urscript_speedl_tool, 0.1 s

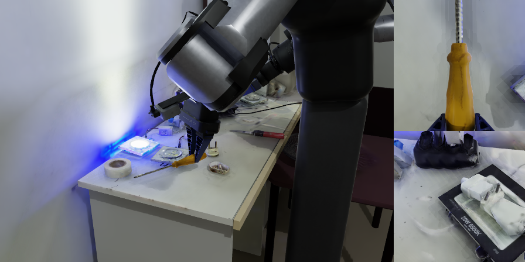R 133 345 1164, -79 59 19, 24 1 97, 103. L -7 392 793, -19 98 -7, -49 -3 87, 23. Camera 444, 0 38 92, 100 0 0

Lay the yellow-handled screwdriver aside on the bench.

speedl(in_tool([0.000, 0.000, 0.000, 0.00, 0.00, 0.00]), a=5) # right
rq_move(0) # right
speedl(in_tool([0.018, 0.003, 0.003, -0.11, -0.11, 0.73]), a=5) # left
rq_move(255) # left
